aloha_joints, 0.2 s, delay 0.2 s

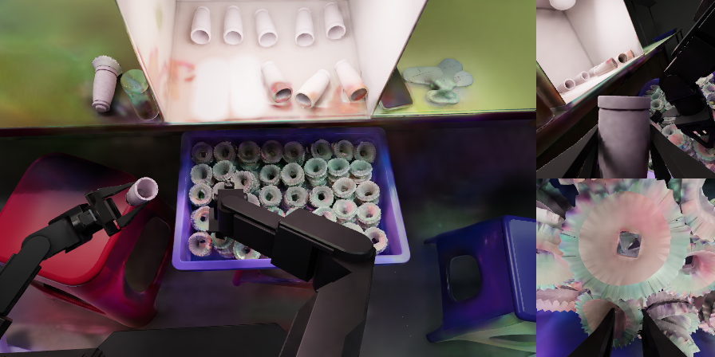R joints -45 22 81 -75 -82 -49 64, 393 -118 -209, -17 8 -98, 0 -100 -8, 24. L joints 17 -28 -32 85 1 -29 28, 436 65 -13, 45 -89 12, -79 -45 -41, 46. Camera 107 -176 750, 42 -5 -91, -5 -100 3
[0.289, -0.487, -0.562, 1.478, 0.021, -0.508, 0.488, 0.46, -0.784, 0.391, 1.415, -1.315, -1.433, -0.856, 1.126, 0.24]

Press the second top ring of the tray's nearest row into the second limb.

[0.289, -0.487, -0.562, 1.478, 0.021, -0.508, 0.488, 0.01, -0.782, 0.391, 1.414, -1.316, -1.431, -0.859, 1.127, 0.16]
